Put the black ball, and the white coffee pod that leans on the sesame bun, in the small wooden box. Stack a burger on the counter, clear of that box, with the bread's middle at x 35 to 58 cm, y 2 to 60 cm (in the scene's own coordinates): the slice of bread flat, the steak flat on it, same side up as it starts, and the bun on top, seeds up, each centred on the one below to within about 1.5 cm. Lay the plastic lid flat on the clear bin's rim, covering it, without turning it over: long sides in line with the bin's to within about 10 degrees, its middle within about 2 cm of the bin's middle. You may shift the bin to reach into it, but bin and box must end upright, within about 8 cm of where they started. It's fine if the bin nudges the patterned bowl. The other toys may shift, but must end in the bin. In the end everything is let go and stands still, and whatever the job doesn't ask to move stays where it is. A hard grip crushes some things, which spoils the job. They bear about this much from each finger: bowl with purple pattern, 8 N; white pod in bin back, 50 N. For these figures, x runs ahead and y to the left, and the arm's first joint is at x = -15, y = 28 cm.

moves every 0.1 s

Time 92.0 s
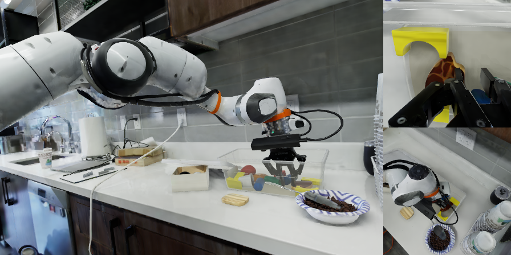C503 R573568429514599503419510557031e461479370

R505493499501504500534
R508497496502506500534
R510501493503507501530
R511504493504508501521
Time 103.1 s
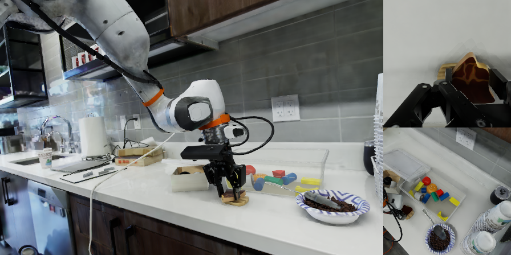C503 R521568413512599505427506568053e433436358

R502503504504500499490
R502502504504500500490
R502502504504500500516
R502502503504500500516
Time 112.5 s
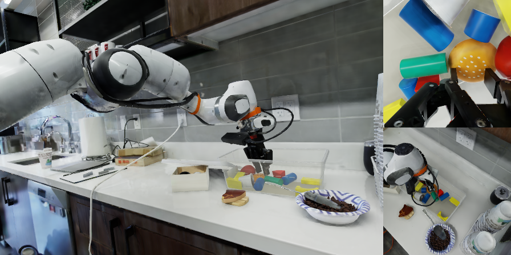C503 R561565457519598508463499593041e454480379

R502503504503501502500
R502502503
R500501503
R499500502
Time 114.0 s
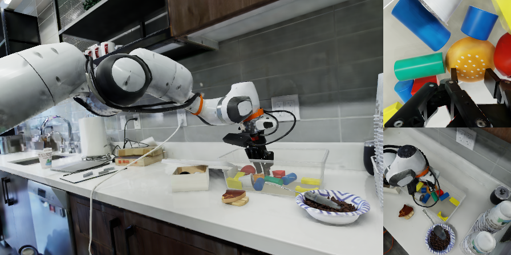C503 R562566458517598511464496593041e455483378

R499508483
R499508481
R499508479498499499500
R498508478497499499500
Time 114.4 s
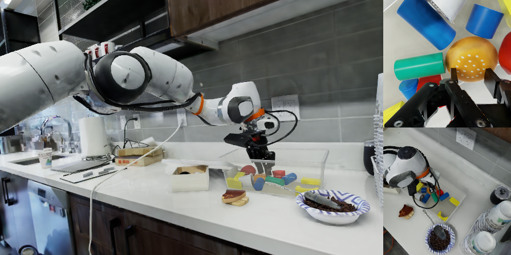C503 R563566456518598511465496594041e456482378

R498508478497498499500
R498508478497498499500
R498508477496498499500
R498508476496498499500
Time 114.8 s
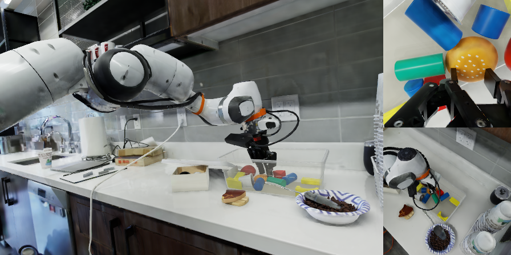C503 R563566454518598511465496594041e456480377

R498508476496498499500
R499508475496498499500
R499508475496498498500
R499508475496498498500
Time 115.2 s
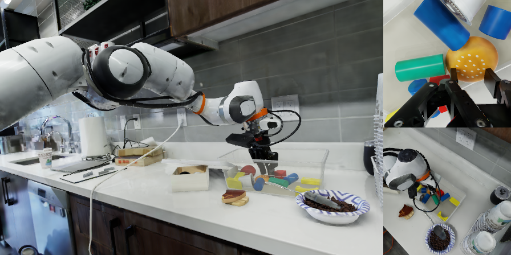C503 R564566452518598510466496594041e456479377

R499508475496498498500
R498507474496498498500
R498507476496498499500
R497508479496498499500
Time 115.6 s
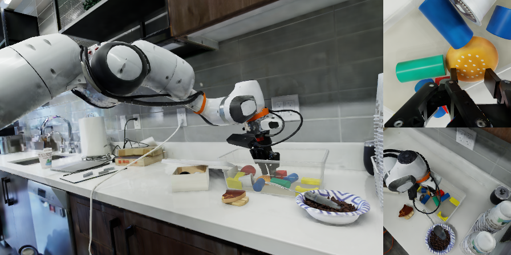C503 R564566450518598510466497594041e456478376

R496508481496497499500
R496508483496497499500
R496507483496497499500
R496507483496498499500
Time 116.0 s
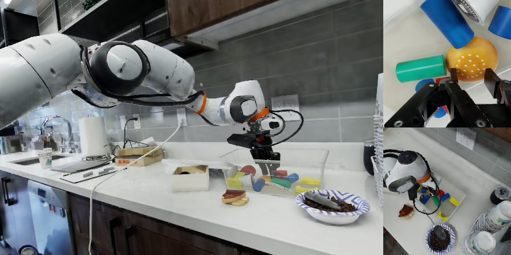C503 R565566449518598510466497594041e456477376

R496507483496498499500
R495508484497498499500
R493509487497499500500
R491510490
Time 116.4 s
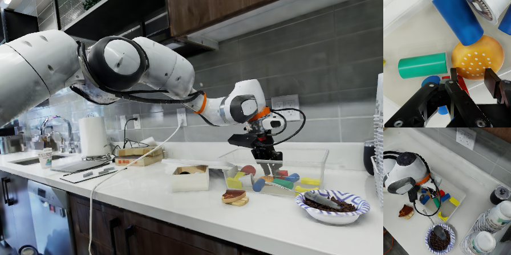C503 R566565447520598509464499593041e455475375

R490510493
R492510495
R494510496
R496510497
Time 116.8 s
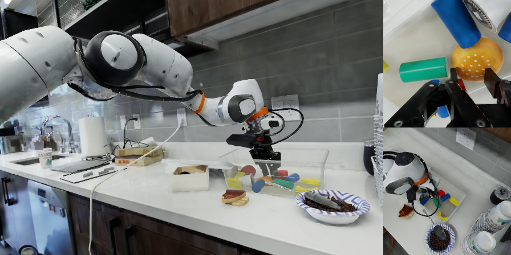C503 R564565446520598508463500593041e454473375

R498510497
R498510498
R499510498
R499510498
R499504499
R500498499
R500497499
R500495499
R499494499
R499493500
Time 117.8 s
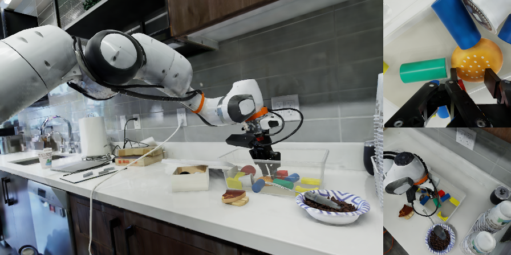C503 R564565446520598508463500593041e454472375

R497495501
R495496502
R493497503
R492498503
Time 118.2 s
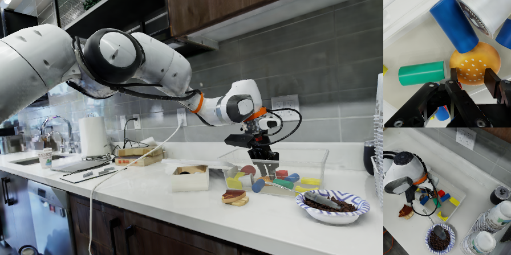C503 R562565446519598508463500593041e453471376

R492499503
R493499504
R497502503500502500509
R501505503501502499509
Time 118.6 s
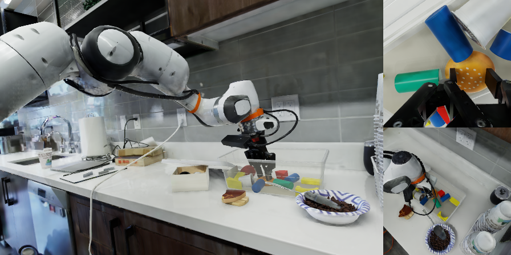C503 R559566446518598507462500593043e452470376

R504505503501502499515
R506503504501502499508
R506503504501502499515
R507500506501502499509
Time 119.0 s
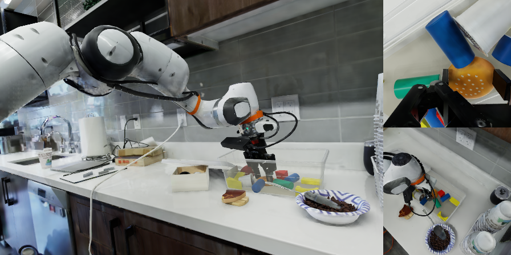C503 R558568446517598506462501593065e452470376

R508499506501502498507
R508499507502502498500
R508498507502502498500
R507499506
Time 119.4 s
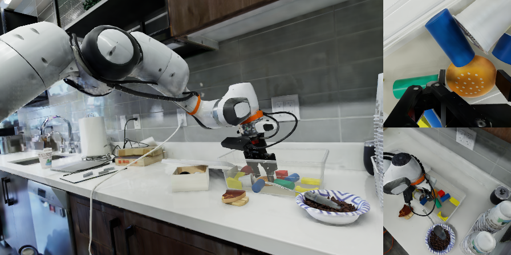C503 R559568446518598507463501593068e452470376

R506500505
R505500505
R505500504
R504501503
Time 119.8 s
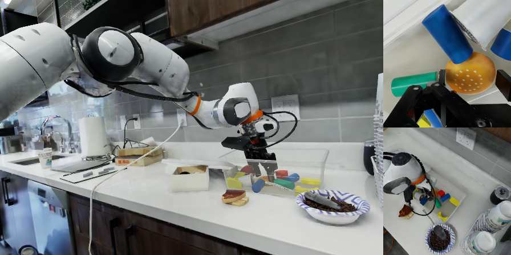C503 R560567447519598507464500593068e452471376

R503501502500500500508
R502501500500500501508
R501500499500500501506
hold
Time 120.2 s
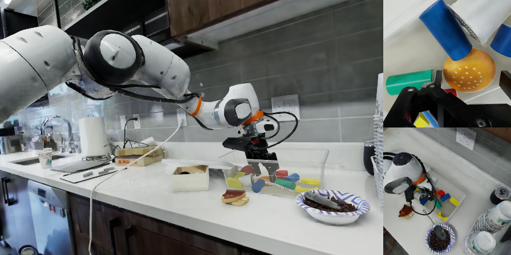C503 R561568448520598508464500593076e453472377

R498499498
R497499499
R496499499
R496499500
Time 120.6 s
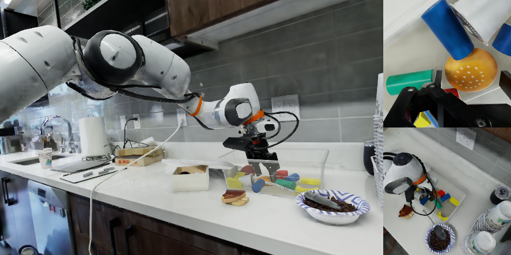C503 R561568447520598508464500593076e453472376

R497499500
R498499500
R499502500
R500505500
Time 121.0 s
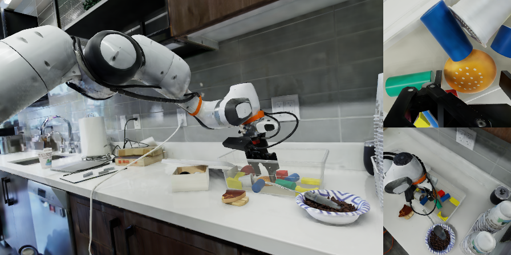C503 R560568447519598508464500593076e453472376

R501507500
R501510500
R502512501
R503511502
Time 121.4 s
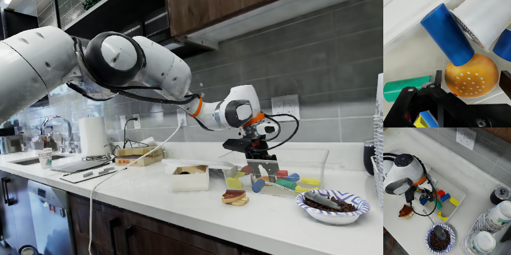C503 R560570447518598507464500593076e453473376

R503508502
R504505502
R504503502
R504502503
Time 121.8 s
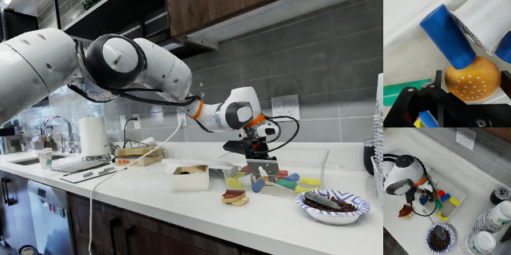C503 R560571447518598507464500593076e454474376

R503502503
R503502503
R503502502
R503502502
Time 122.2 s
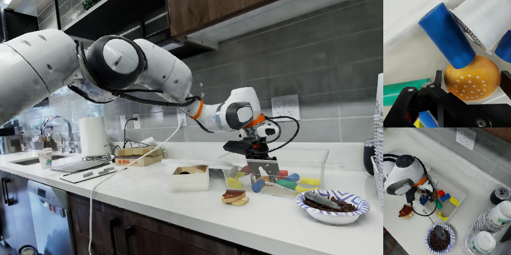C503 R560571447518598507464500593076e454474377

R502501501
R502500501
hold
hold
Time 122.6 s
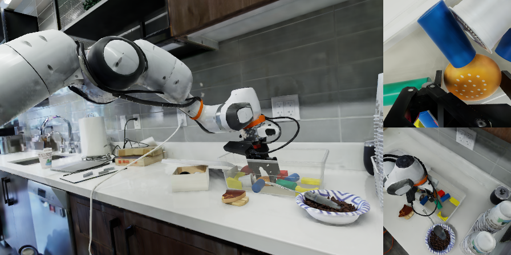C503 R561572447519598507464500593076e454475377

hold
hold
hold
hold
R499501499500500500460
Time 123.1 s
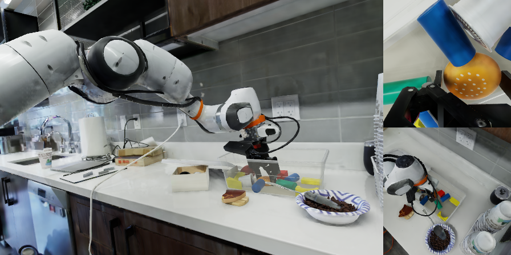C503 R561572448519598508464500593074e454475377

R499501499500500500460
R499501499500500500460
R499501499500500500460
R499501499500500500460
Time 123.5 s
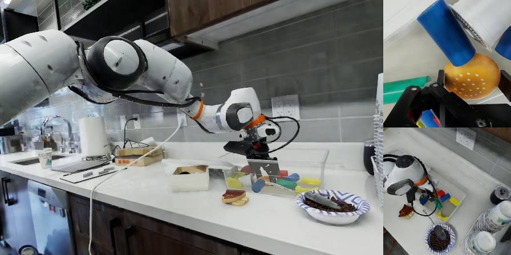C503 R561571448519598508464500593071e454475377

R499501499500500500460
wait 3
R498501499
R498501499
R498501499
R498493499
R499485500
R497468499
R495452498
R489434495
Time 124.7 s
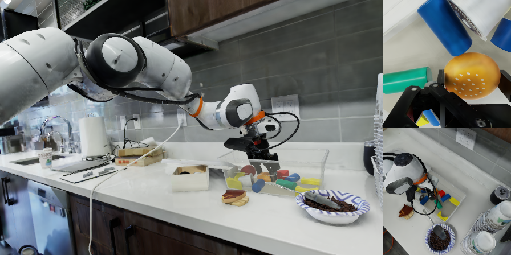C503 R562566449521597509464499593071e453472376

R483425490
R475420485497500502490
R470420482496500503490
R461429473496500503490
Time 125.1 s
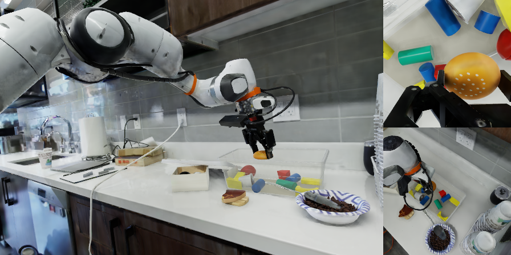C503 R559545448521597511464497593071e448460373

R454437465496500502490
R450458457496500502490
R447475453496500502490
R448486454497500501490
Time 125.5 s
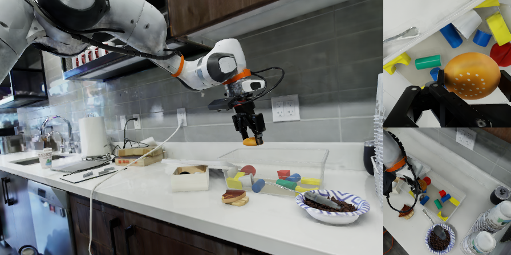C503 R548533439519598509464498593071e439445366

R450492456
R452494458
R455493461
R465491470
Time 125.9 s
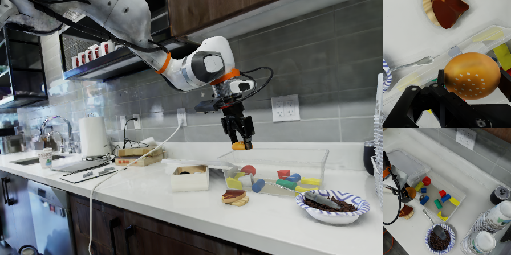C503 R537535429518598508463499593071e431436359

R471492474
R476494479
R480496482
R484496485
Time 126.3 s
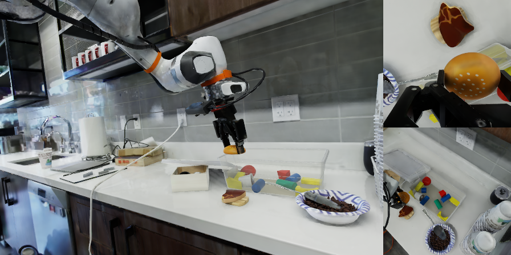C503 R530536423517598508463499593071e426431354

R487494488
R490492490
R492491491
R493491492
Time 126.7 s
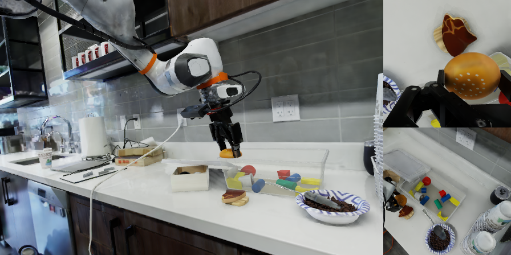C503 R527538420517598508463499593071e424430352

R494491493
R494490493
R496489496
R499488497
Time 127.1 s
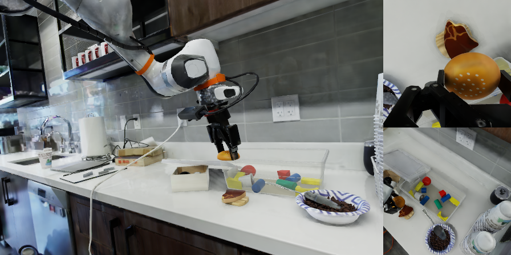C503 R524539418517598508462499593071e423429350

R501487499499502498490
R502487500499502498490
R502487500499502498490
R502487500499502498490
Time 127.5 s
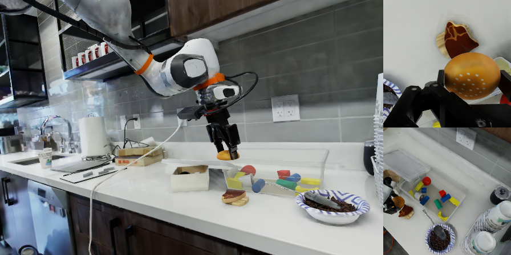C503 R524538418518598508463499593071e423428350

R502489500
R501492500
R500496499
hold
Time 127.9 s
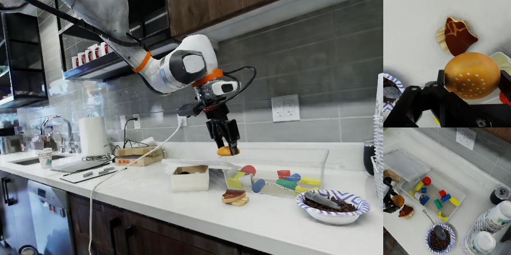C503 R525536418520598508464500593071e422428349

hold
hold
hold
hold
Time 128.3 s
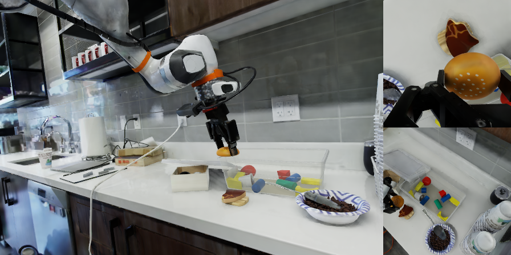C503 R524536418519598507464500593071e422428349

hold
R501500501
R502500502
R502500502
R502500501
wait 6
R503516498
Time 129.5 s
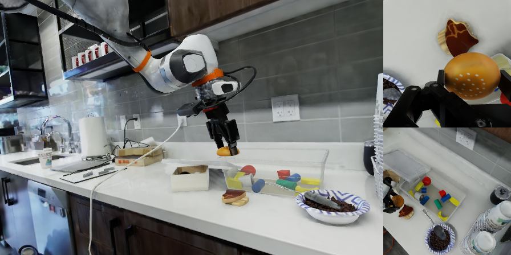C503 R524536418519598507464500593071e422428349

R505530495
R505529495
R505537497
R504541499502499498490
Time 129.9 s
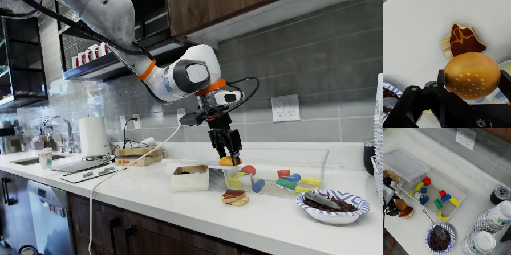C503 R525544416518598504465502593071e425430353

R502538500503499498490
R500539500503499499490
R500536501504499499490
R499533501504500499490
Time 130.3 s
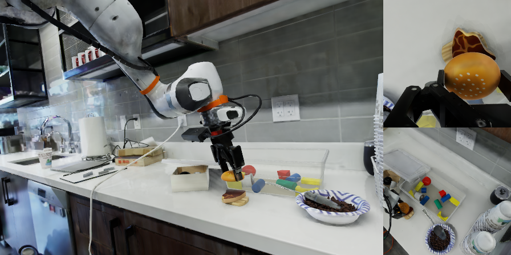C503 R526556416518598504464503593071e428433357

R499528501504499499490
R498523501504499499490
R498518502505499500490
R498514502505499500490
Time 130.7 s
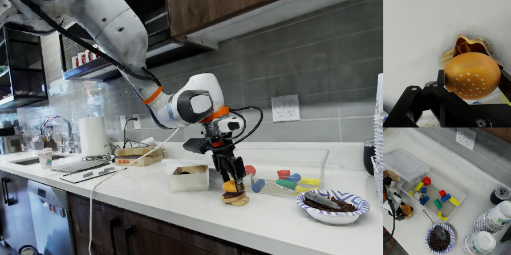C503 R526563416518598503465503593071e431436360

R498512502505499500490
R498510502504499499490
R498509502504499499490
R497509502504499499490
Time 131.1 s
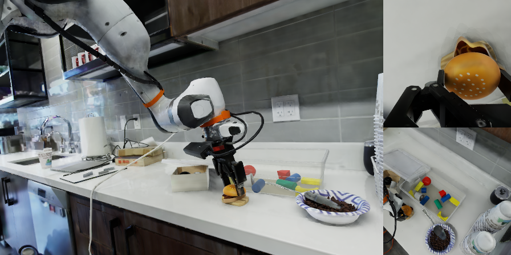C503 R526566416518598504465503593071e432437360

R497508502504499499490
R497507502504499499490
R497505501504499499490
R497503501504499499490
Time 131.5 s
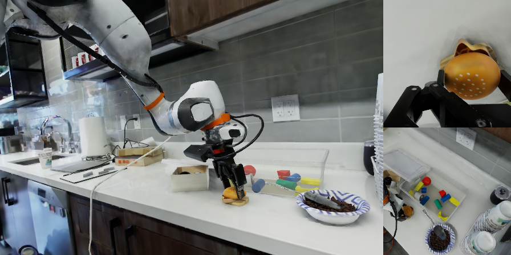C503 R526567416519598504464503593071e433438361

R497502501504499499490
R497501501504500500490
R497501501504500500515
R497501500503499500515
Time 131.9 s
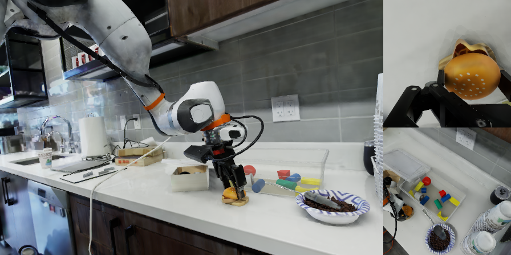C503 R526568416519598506464502593073e433438361

R497500499502499500515
R497499499502500500509
R497498500
R497497500
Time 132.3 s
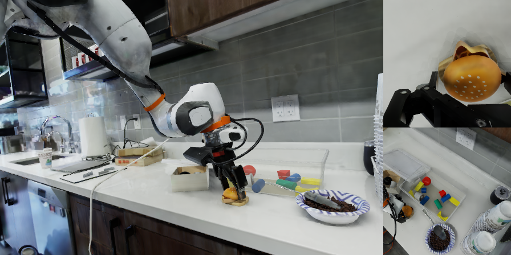C503 R526569416519598507464500593086e433438361

R498496500
R499497500
R499498499
hold
